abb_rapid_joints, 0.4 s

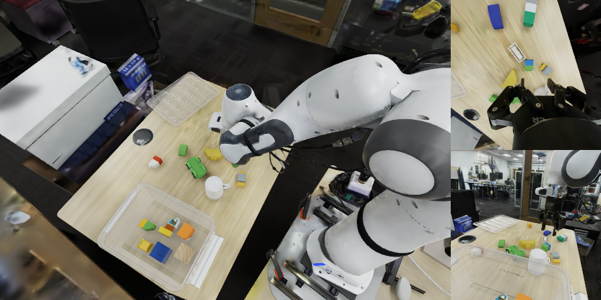R joints -22 2 13 -145 0 149 -75, 454 -75 126, 1 -2 -100, -92 39 -1, 63. Camera 203 311 939, 31 -40 -86, -79 -61 0
MoveAbsJ [-21.6,2.3,12.6,-145.4,0.3,148.7,-75.4], vmax, fine, tool0;
g_MoveTo 63.1;

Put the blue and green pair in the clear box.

MoveAbsJ [-22.8,9.6,11.0,-143.2,-0.9,152.9,-76.6], vmax, fine, tool0;
g_MoveTo 63.8;
